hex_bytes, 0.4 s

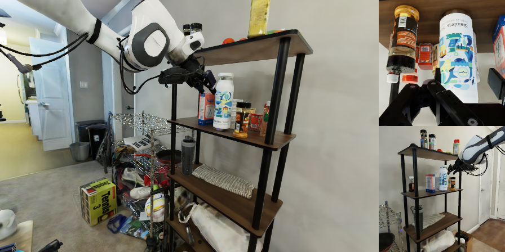R 75 -6 629, 61 63 48, -62 0 78, 62. Camera 167, 1 22 98, 100 -4 0

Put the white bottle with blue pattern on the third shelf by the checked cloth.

7FD8068058008008004A7
